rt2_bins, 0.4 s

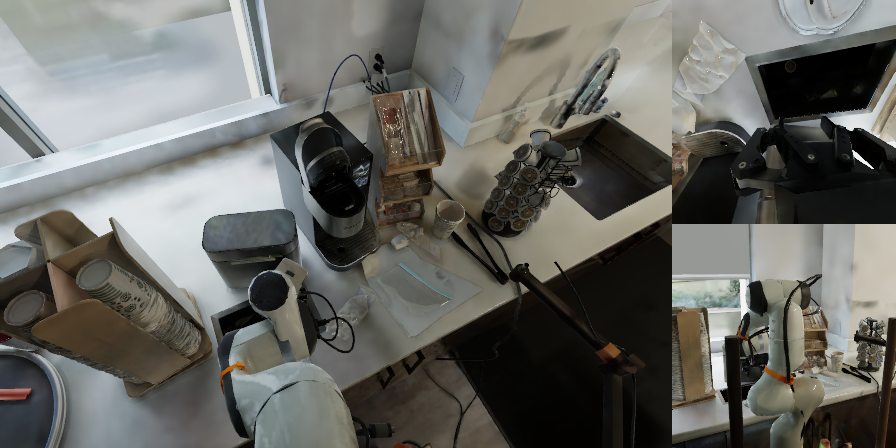R 572 -92 88, 33 -8 -94, 21 98 0, 68. Camera 197 -61 958, 51 -27 -82, -47 -89 0

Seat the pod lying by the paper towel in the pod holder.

0 116 93 143 128 128 128 60
